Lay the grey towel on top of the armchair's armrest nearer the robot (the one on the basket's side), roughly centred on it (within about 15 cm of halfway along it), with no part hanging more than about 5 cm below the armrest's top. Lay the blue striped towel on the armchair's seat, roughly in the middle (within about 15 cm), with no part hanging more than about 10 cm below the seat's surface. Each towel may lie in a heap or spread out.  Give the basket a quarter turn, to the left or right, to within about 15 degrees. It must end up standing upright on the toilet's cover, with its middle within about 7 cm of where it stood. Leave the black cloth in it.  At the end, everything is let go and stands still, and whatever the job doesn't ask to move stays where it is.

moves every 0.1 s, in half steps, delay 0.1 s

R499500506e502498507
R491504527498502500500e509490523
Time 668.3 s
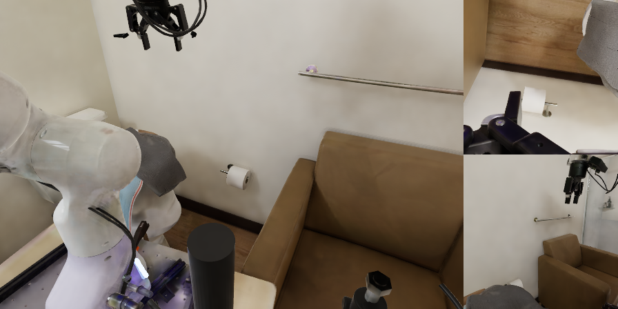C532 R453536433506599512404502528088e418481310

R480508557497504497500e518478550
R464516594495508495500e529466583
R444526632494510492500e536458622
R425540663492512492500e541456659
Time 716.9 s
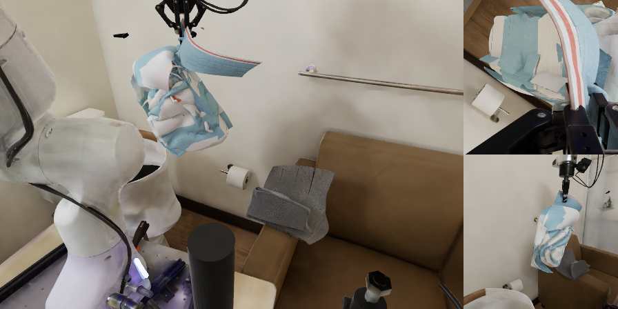C532 R465531443500600500402500479011e432475328

hold
hold
hold
hold
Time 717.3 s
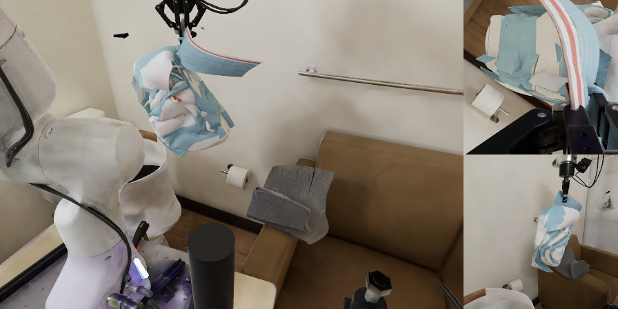C532 R465531443500600500402500479011e432475328

hold
hold
hold
hold
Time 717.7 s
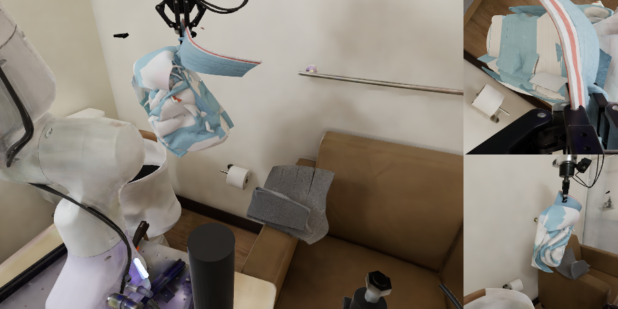C532 R466531443500600500402500479011e432475328

hold
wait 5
R528500488500502500490
R555502477502504500490
R558502475
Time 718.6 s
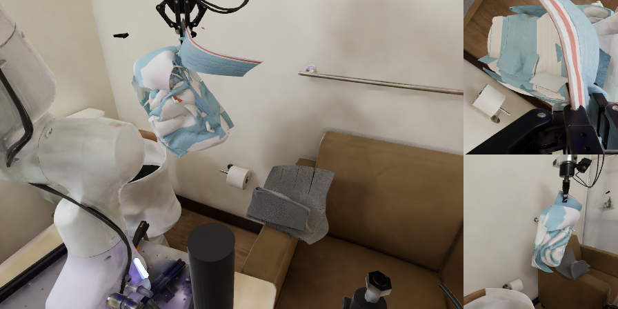C532 R467531443501600500402501480011e432475328

R569502470502504500490
R574504467504506499490
R581504464504506499490
R587506464504506499490
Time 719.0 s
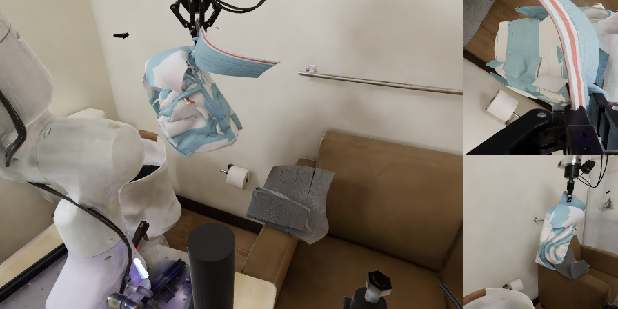C532 R477531438501600500401501484011e432475327

R589508464506506500490
R590508469507504498490
R592508471507504498490
R591508475507504498490
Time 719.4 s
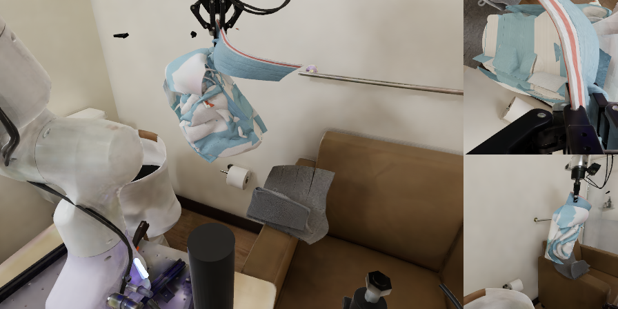C532 R491531431502600501401502488011e433475325

R590508477507504498490
R594506478509504496490
R597504481507504496490
R599504481507504496490
